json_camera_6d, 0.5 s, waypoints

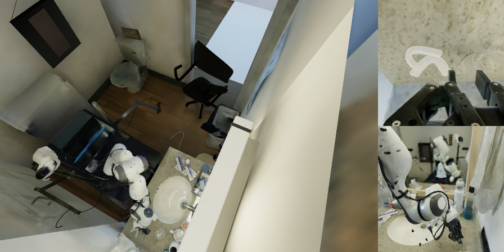R -395 875 1488, -31 74 60, 82 52 -23, 33. Camera 1782, 0 -44 -90
{"arm": {"position": [-0.395, 0.875, 1.488], "rotation": [0.480, -0.422, 0.769, 0.822, 0.522, -0.227], "gripper": 0.033}}

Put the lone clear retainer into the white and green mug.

{"arm": {"position": [-0.387, 0.903, 1.492], "rotation": [0.468, -0.416, 0.780, 0.836, 0.494, -0.238], "gripper": 0.033}}
